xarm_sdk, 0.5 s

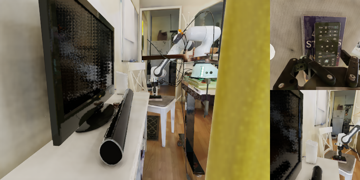R 341 -423 -100, -3 20 -98, 4 98 20, 78. Camera 403 1216 319, 10 -97 -21, -99 -10 0
arm.set_servo_cartesian([341.2, -422.6, -100.3, 168.3, -2.1, 178.3])
arm.set_gripper_position(752)

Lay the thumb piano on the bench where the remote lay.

arm.set_servo_cartesian([345.3, -419.2, -78.4, 168.1, -1.8, 178.3])
arm.set_gripper_position(755)
